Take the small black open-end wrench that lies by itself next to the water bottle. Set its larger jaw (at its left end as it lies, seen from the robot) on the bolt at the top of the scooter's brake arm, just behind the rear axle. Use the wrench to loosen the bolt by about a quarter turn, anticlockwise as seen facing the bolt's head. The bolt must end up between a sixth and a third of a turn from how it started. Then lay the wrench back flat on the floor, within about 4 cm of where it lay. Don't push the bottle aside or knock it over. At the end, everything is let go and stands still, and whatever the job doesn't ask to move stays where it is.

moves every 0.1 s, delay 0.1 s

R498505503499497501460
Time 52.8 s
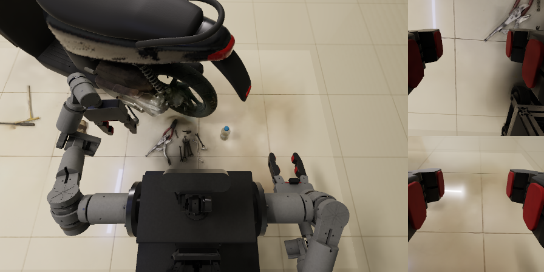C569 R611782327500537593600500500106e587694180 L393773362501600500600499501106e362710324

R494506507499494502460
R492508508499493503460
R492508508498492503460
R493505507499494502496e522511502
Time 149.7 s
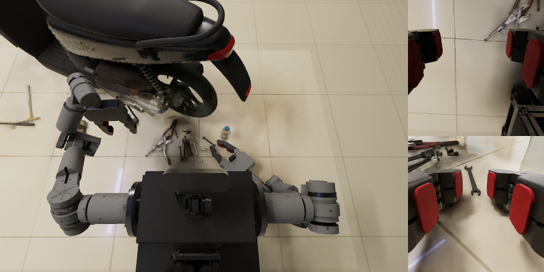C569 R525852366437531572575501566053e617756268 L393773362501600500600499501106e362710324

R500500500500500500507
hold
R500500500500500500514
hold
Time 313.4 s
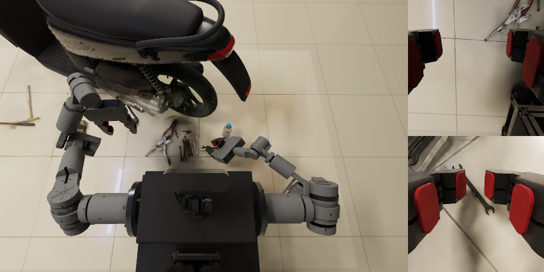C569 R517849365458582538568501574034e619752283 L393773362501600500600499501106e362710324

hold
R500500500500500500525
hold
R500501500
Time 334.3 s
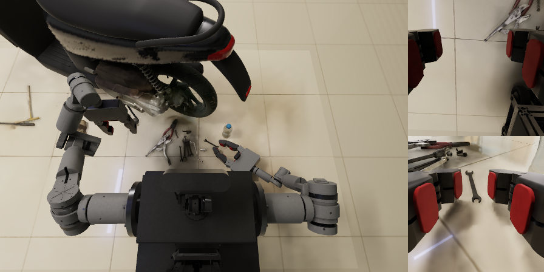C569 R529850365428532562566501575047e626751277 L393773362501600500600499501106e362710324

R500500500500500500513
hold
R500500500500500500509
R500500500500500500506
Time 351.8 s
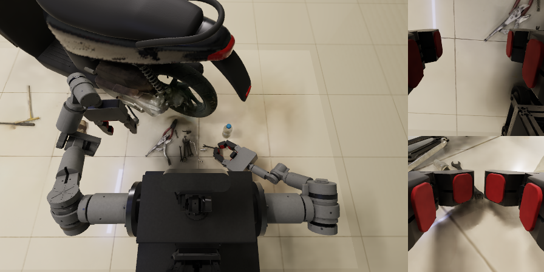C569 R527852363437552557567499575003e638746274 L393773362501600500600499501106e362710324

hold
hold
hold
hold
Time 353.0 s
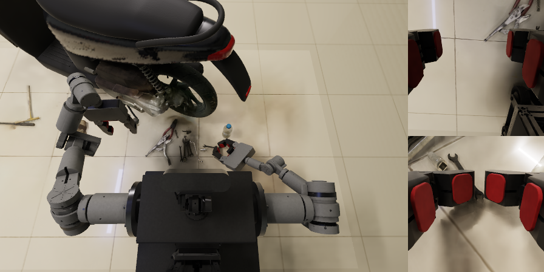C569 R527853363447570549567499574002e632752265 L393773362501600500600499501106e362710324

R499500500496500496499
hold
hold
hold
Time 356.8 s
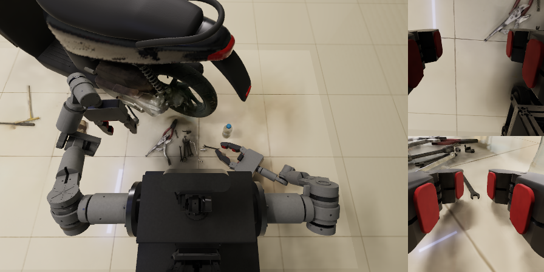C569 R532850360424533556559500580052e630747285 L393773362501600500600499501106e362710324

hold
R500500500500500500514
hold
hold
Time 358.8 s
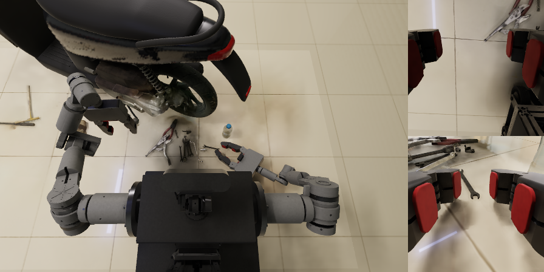C569 R532850360424533556559500581047e630747285 L393773362501600500600499501106e362710324

R500500500500500500512
hold
hold
R500500500500500500514
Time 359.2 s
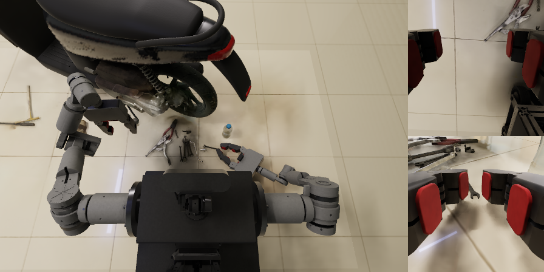C569 R532850360424533556559500581044e630747285 L393773362501600500600499501106e362710324

hold
hold
R500500500500500500514
hold
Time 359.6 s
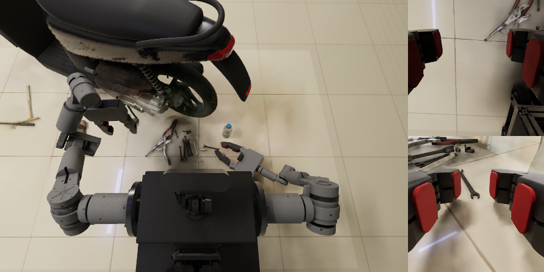C569 R532850360424533556559500581050e630747285 L393773362501600500600499501106e362710324

R500500500500500500508
R500500500500500500506
hold
R500500500500500500515
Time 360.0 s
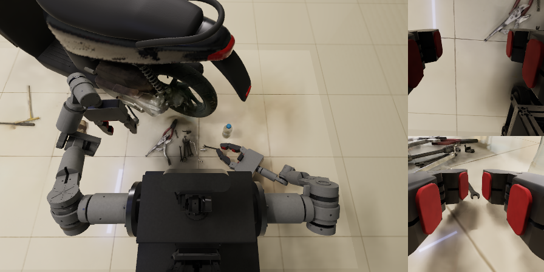C569 R532850360424533556559500581044e630747285 L393773362501600500600499501106e362710324

hold
hold
R500500500500500500517
hold
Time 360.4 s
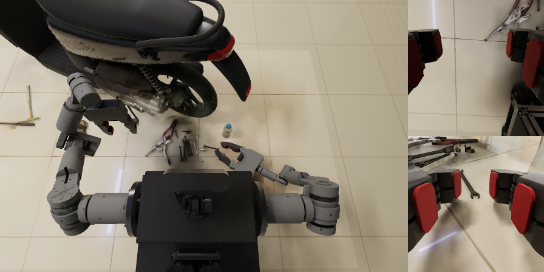C569 R532850360424533556559500581050e630747285 L393773362501600500600499501106e362710324

R500500500500500500509
R500500500500500500506
hold
R500500500500500500516
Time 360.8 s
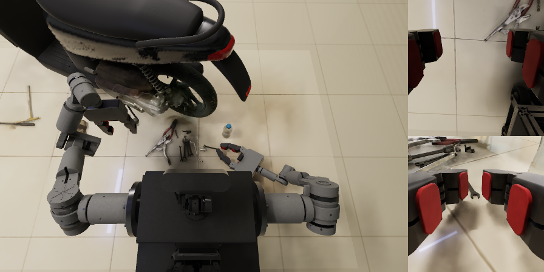C569 R532850360424533556559500581044e630747285 L393773362501600500600499501106e362710324

hold
hold
R500500500500500500517
hold
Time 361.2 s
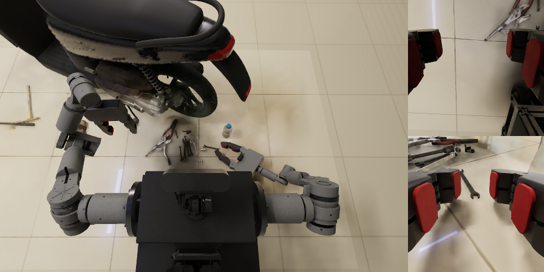C569 R532850360424533556559500581052e630747285 L393773362501600500600499501106e362710324

R500500500500500500506
R500500500500500500511
hold
R500500500500500500512
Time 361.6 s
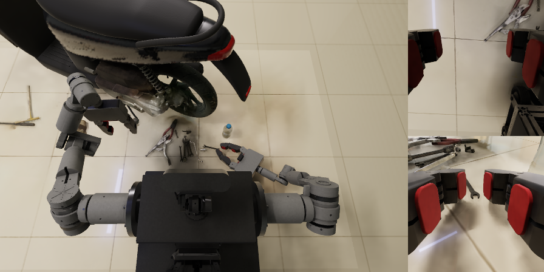C569 R532850360424533556559500581046e630747285 L393773362501600500600499501106e362710324

hold
hold
R500500501500500500514
hold
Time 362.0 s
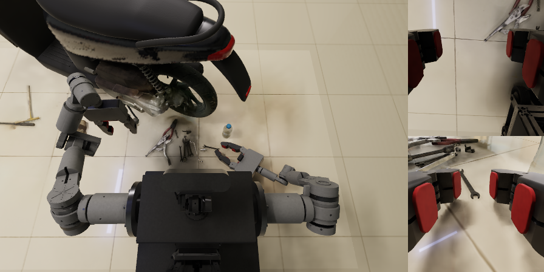C569 R532850360424533556559500581054e630747285 L393773362501600500600499501106e362710324

hold
R500500500500500500516
hold
R500500500500500500507
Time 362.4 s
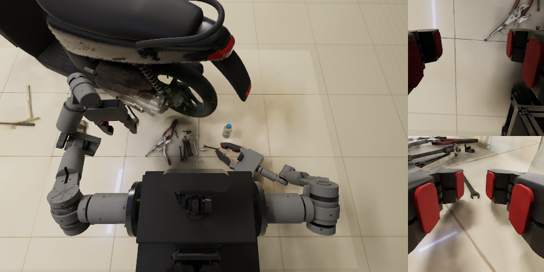C569 R532850360424533556559501581046e629747285 L393773362501600500600499501106e362710324

R500500500500500500508
hold
R500500500500500500513
hold
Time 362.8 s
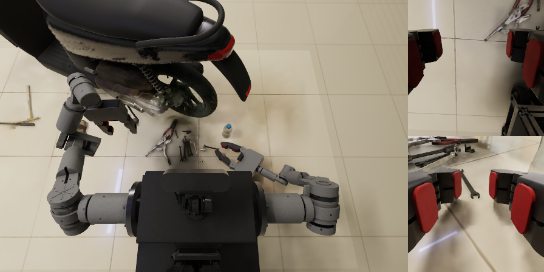C569 R532850360424533556559501581055e629747285 L393773362501600500600499501106e362710324

hold
R500500499500500500514
hold
hold
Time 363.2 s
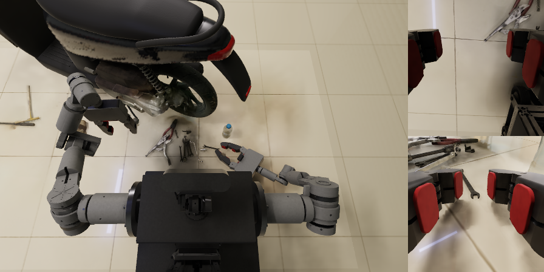C569 R532850360424533556559501581046e629747285 L393773362501600500600499501106e362710324

R500500500500500500512
hold
R500500500500500500509
R500500500500500500505
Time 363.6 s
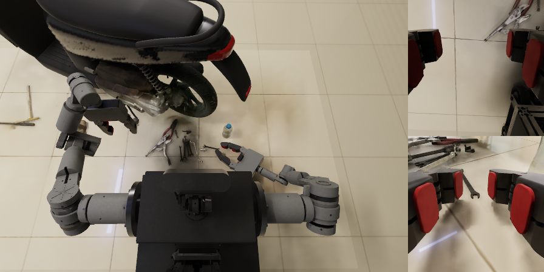C569 R532850360424533556559501581053e629747285 L393773362501600500600499501106e362710324

hold
R500500500500500500515
hold
hold
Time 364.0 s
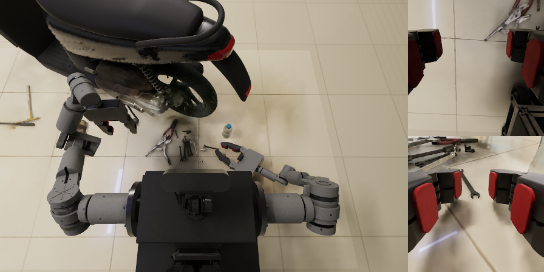C569 R532850360424533556559501581043e629747285 L393773362501600500600499501106e362710324

R500500500500500500516
hold
R500500500500500500505
R499501500500500500512
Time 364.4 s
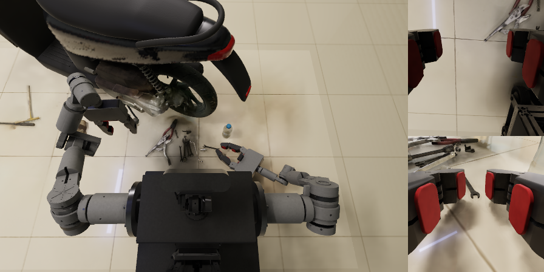C569 R532850360424533556559501581049e629747285 L393773362501600500600499501106e362710324

R498502500
R498503498500500500512
R498503498
R498502499
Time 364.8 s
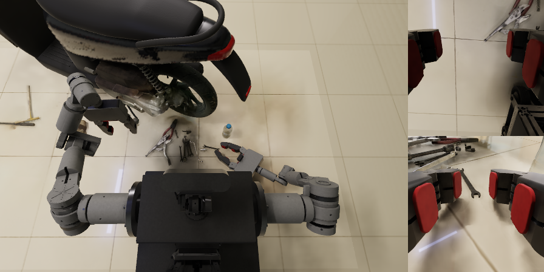C569 R532851360424533556559500580044e628748284 L393773362501600500600499501106e362710324

R498502499500500501514
R498502499
R498502499
R499502499500499500517
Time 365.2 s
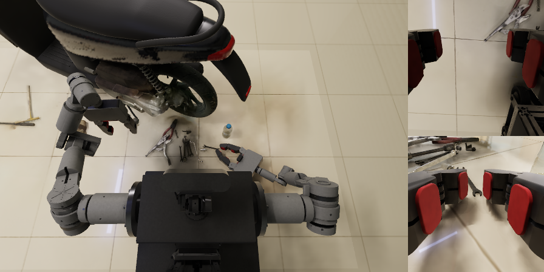C569 R531852359424533556559501580045e626749284 L393773362501600500600499501106e362710324

R499502498
R499502498500500500507
R499503499500500500510
R500503499
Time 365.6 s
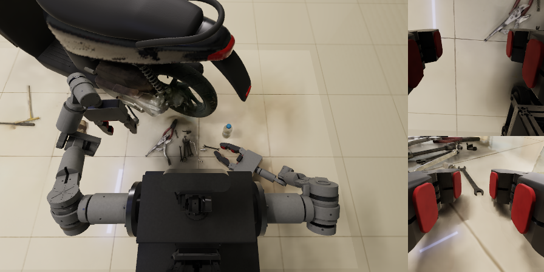C569 R531852359424533555559501581047e625750284 L393773362501600500600499501106e362710324

R500501500500499500512
hold
hold
R500501499500500500515
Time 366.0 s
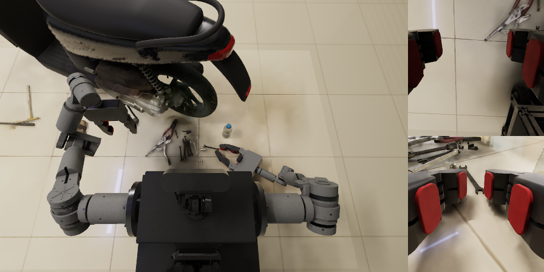C569 R531853358423532555558501581046e623750283 L393773362501600500600499501106e362710324

hold
R500500500500500500511
hold
hold
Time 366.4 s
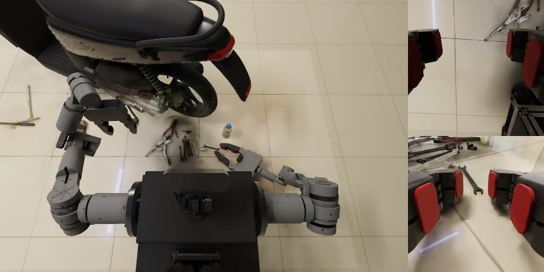C569 R531853359423532555558501581045e623750283 L393773362501600500600499501106e362710324

R500500500500500500515
hold
R500500500500500500508
R500500500500500500505
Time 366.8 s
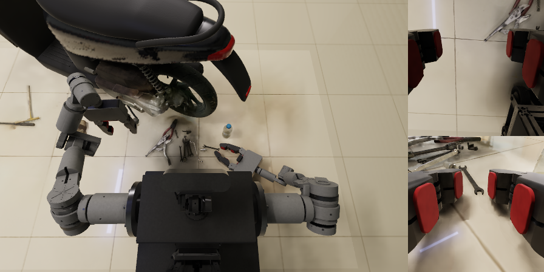C569 R531853359423532555558501581053e623750283 L393773362501600500600499501106e362710324

hold
R500500500500500500515
hold
hold
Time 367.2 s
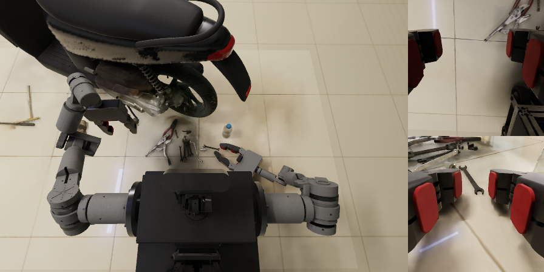C569 R531853359423532555558501581045e623750283 L393773362501600500600499501106e362710324

R500500500500500500515
hold
R500500500500500500506
R500500500500500500510
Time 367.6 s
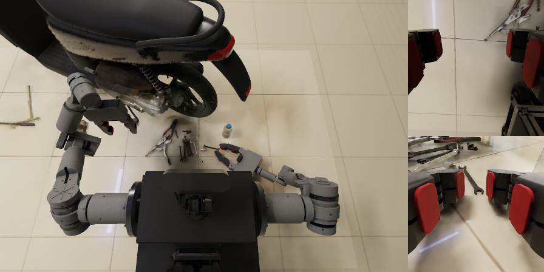C569 R531853359423532555558501581050e623750283 L393773362501600500600499501106e362710324

hold
R500500500500500500513
hold
hold
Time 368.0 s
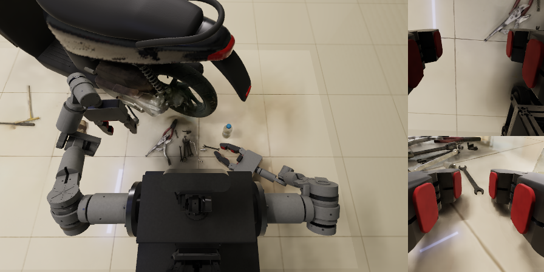C569 R531853359423532555558501581043e623750283 L393773362501600500600499501106e362710324

R500500500500500500514
hold
hold
R500500500500500500513
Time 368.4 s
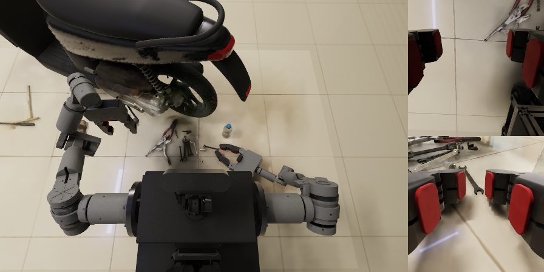C569 R531853359423532555558501581048e623750283 L393773362501600500600499501106e362710324

hold
R500500500500500500508
R500500500500500500506
hold
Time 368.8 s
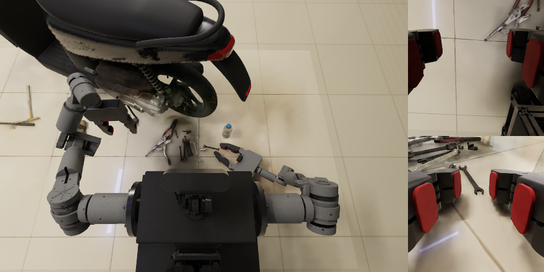C569 R531853359423532555558501581044e623750283 L393773362501600500600499501106e362710324

R500500500500500500515
hold
hold
R500500500500500500515
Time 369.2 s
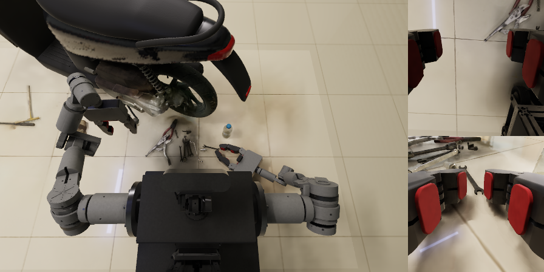C569 R531853359423532555558501581047e623750283 L393773362501600500600499501106e362710324

hold
R499500500500500500506
R500500500500500500508
hold
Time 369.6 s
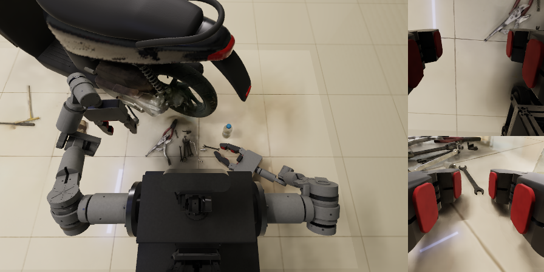C569 R531853359423532555558501581047e623750283 L393773362501600500600499501106e362710324

R500500500500500500510
hold
hold
R500500500500500500514
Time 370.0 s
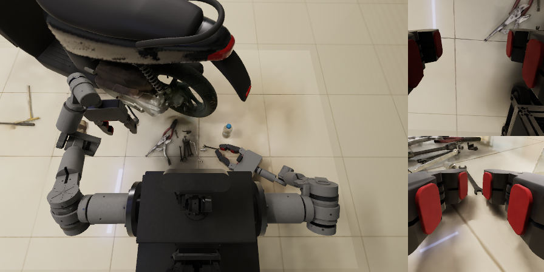C569 R531853359423532555558501581045e623750283 L393773362501600500600499501106e362710324

hold
hold
R500500500500500500514
hold
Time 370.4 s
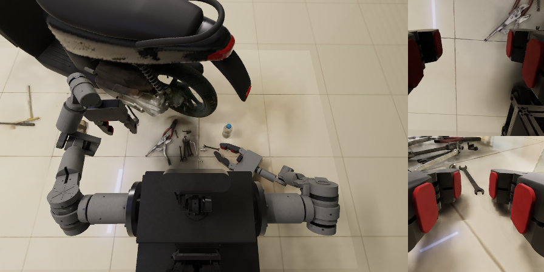C569 R531853359423532555558501581052e623750283 L393773362501600500600499501106e362710324

R500500500500500500505
R500500500500500500512
hold
R500500500500500500511
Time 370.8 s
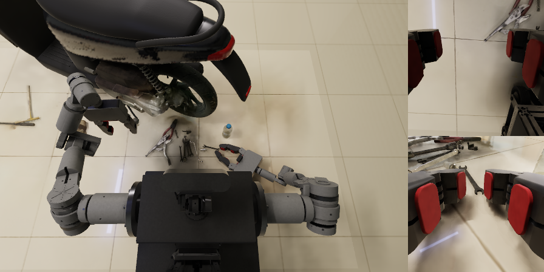C569 R531853359423532555558501581047e623750283 L393773362501600500600499501106e362710324

hold
hold
R500500500500500500513
hold
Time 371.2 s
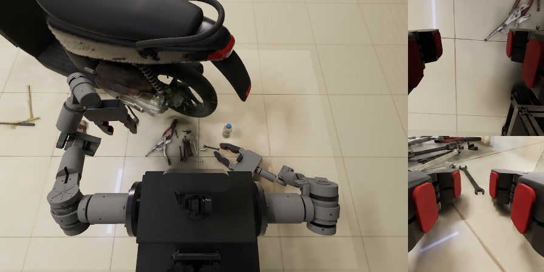C569 R531853359423532555558501581054e623750283 L393773362501600500600499501106e362710324

hold
R500500500500500500515
hold
R500500500500500500508
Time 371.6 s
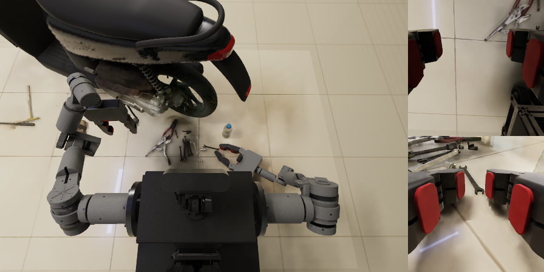C569 R531853359423532555558501581048e623750283 L393773362501600500600499501106e362710324

hold
hold
R500500500500500500512
hold
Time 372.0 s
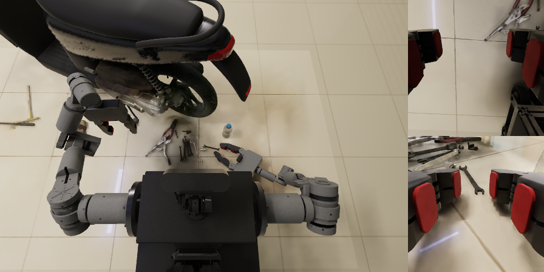C569 R531853359423532555558501581053e623750283 L393773362501600500600499501106e362710324

hold
R500500500500500500515
hold
R498500500500500500506
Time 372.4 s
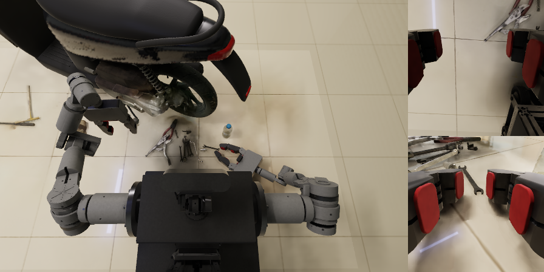C569 R531853359423532555558501581046e623750283 L393773362501600500600499501106e362710324

R496500500500500500510
R495500499
R495500499500499500511
R496501498
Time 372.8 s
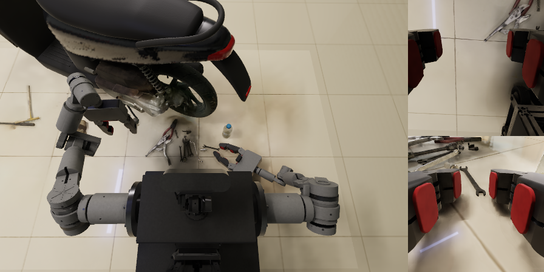C569 R529853358423532555558501581051e623750284 L393773362501600500600499501106e362710324

R496500498500499500505
R497500497
R498500496500499500505
R499501496
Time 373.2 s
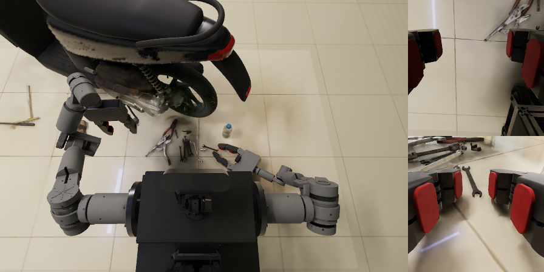C569 R528852358422532554557501582054e623750284 L393773362501600500600499501106e362710324

R499501497
R499500497500500500514
R499500496
R499500496499499500500
